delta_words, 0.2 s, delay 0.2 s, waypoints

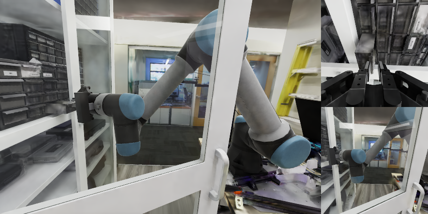R -326 105 512, -88 9 46, -8 -100 4, 16. Camera 166, 1 20 98, 100 -5 0

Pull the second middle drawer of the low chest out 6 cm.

R left 5 up 25 tipaway 0 close 1
